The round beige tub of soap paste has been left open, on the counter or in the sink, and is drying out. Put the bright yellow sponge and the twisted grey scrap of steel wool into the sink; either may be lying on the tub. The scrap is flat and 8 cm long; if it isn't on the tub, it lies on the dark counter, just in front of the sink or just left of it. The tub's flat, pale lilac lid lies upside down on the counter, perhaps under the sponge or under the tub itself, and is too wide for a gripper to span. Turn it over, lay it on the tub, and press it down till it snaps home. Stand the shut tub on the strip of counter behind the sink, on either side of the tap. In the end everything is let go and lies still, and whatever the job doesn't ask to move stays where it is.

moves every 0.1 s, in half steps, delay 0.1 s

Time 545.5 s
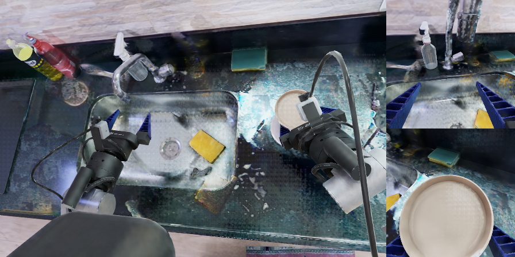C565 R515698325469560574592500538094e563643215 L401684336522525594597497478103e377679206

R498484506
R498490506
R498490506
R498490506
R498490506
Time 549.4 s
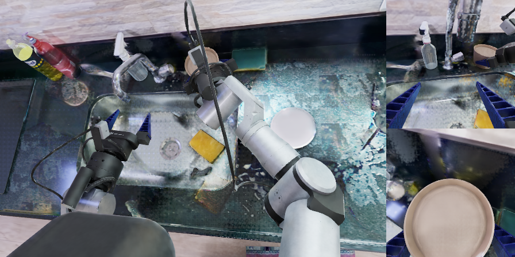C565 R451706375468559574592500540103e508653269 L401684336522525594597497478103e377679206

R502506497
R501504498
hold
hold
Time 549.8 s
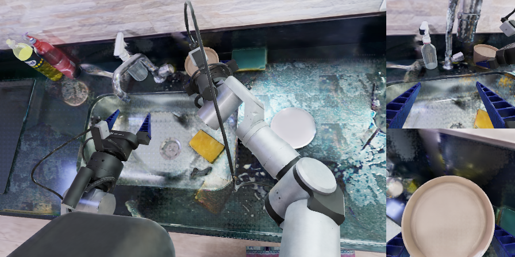C565 R452707375468559574592500540103e508653269 L401684336522525594597497478103e377679206

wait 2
R503494492
R506488487
R513476473
R519464460
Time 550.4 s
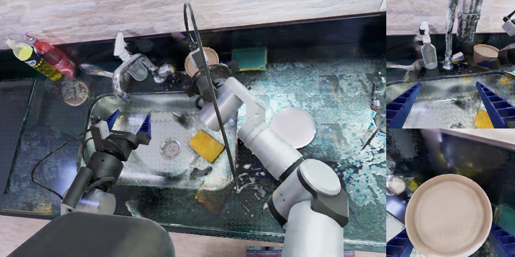C565 R453705372468560574592499540103e512655267 L401684336522525594597497478103e377679206

R521456452
R522454450
R551472447494488494500
R579490444490478486500
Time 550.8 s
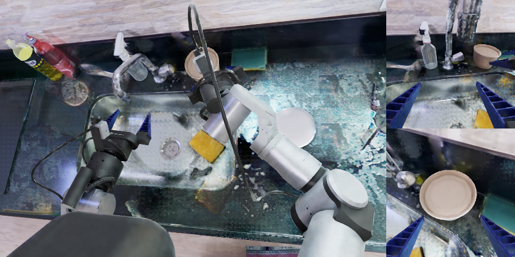C565 R459698360466562571590499544103e525654262 L401684336522525594597497478103e377679206

R601500446489474481500
R598502444487470480500
R599502445483468478496
R598502444481466474500
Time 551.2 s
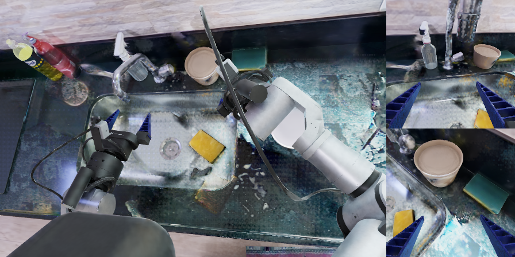C565 R480700348462575555576492564102e541645258 L401684336522525594597497478103e377679206

R596498447480464468485
R595502444476462463487
R595500444476460463481
R597500445476460463487
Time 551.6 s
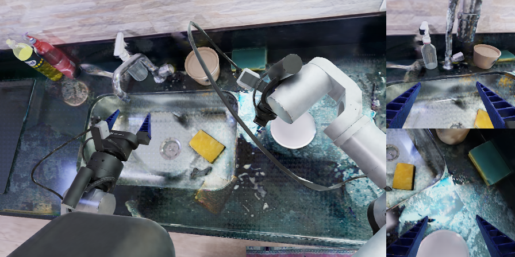C565 R500700335470591530551488585082e549635258 L401684336522525594597497478103e377679206

R598502444477466466492
R596502443477468469500
R593502443478472472500
R589502446481476474500
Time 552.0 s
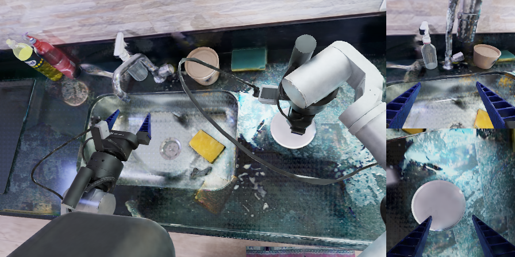C565 R520701323488599508525495597075e551628259 L401684336522525594597497478103e377679206

R565502461487484482500
R539502475490490489500
R516500489496496495500
R507498497
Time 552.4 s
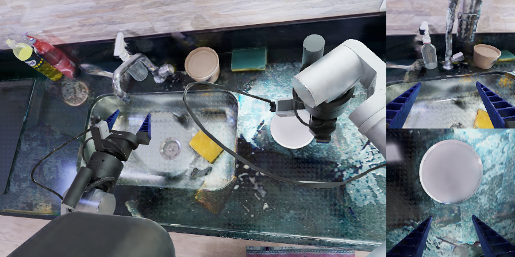C565 R529701317497600500517500599075e553626258 L401684336522525594597497478103e377679206

hold
hold
hold
hold
R502514504
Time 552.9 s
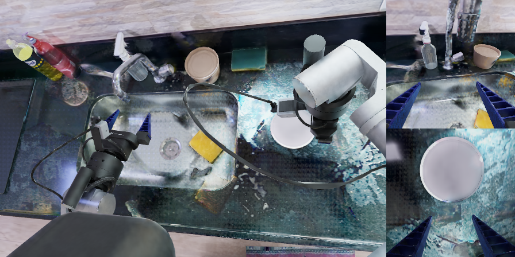C565 R529701317497600500517500599075e553626257 L401684336522525594597497478103e377679206

R505526503
R503540499
R503548499
R502538497
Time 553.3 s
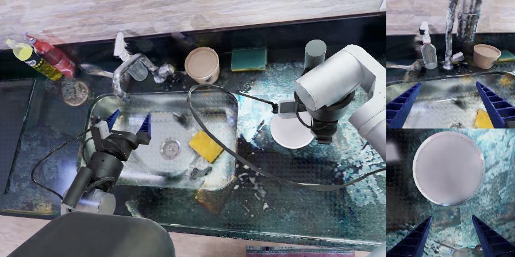C565 R530708318497600501517499598075e552628257 L401684336522525594597497478103e377679206

R502522497
R500512500
R498512499
R486508500
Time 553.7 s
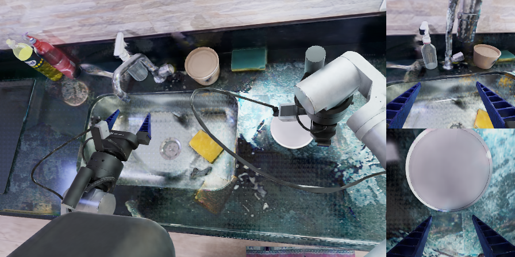C565 R530711317497600501518499598075e551630258 L401684336522525594597497478103e377679206

R473504502
R462500504e484496518
R456498505e483496520
R451500506
